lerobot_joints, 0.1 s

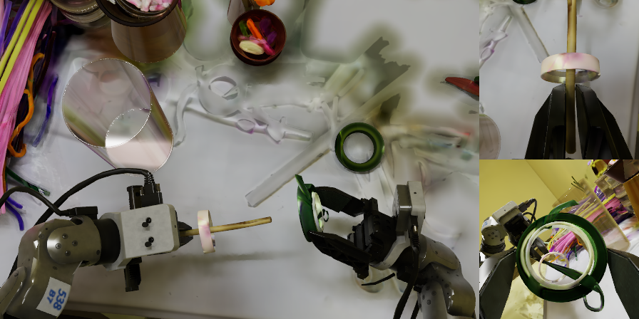R joints -6 -29 6 13 60 15 76, 219 -92 143, 35 90 27, 76 -10 -64, 68. L joints -14 53 -8 -43 -16 52 -58, 193 66 124, 12 -74 -66, -99 -17 2, 7. Camera 166 15 864, 16 -2 -99, 2 -100 2
{"right_j1.pos": -6.2, "right_j2.pos": -29.4, "right_j3.pos": 5.9, "right_j4.pos": 12.8, "right_j5.pos": 60.5, "right_j6.pos": 14.9, "right_j7.pos": 76.2, "right_grip.pos": 83, "left_j1.pos": -14.2, "left_j2.pos": 52.9, "left_j3.pos": -7.8, "left_j4.pos": -43.1, "left_j5.pos": -16.4, "left_j6.pos": 51.7, "left_j7.pos": -58.4, "left_grip.pos": 9}

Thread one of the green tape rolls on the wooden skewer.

{"right_j1.pos": -5.6, "right_j2.pos": -27.6, "right_j3.pos": 7.5, "right_j4.pos": 11.6, "right_j5.pos": 58.7, "right_j6.pos": 13.5, "right_j7.pos": 74.4, "right_grip.pos": 34, "left_j1.pos": -14.2, "left_j2.pos": 52.9, "left_j3.pos": -7.8, "left_j4.pos": -43.1, "left_j5.pos": -16.4, "left_j6.pos": 51.7, "left_j7.pos": -58.4, "left_grip.pos": 0}
